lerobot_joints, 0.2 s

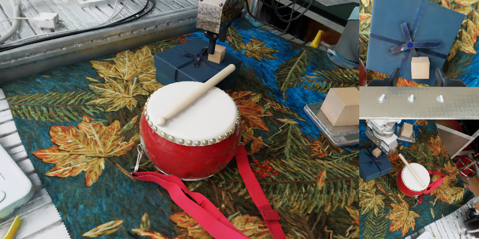R joints -33 -98 112 -104 -90 30, 408 -136 117, 0 1 -100, -89 -45 0, 58. Camera 850 320 445, -45 -59 -67, -82 56 6
{"j1.pos": -33.4, "j2.pos": -98.0, "j3.pos": 112.0, "j4.pos": -103.8, "j5.pos": -90.2, "j6.pos": 30.0, "grip.pos": 53}

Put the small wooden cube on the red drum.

{"j1.pos": -33.4, "j2.pos": -98.3, "j3.pos": 113.3, "j4.pos": -104.6, "j5.pos": -90.2, "j6.pos": 29.9, "grip.pos": 53}
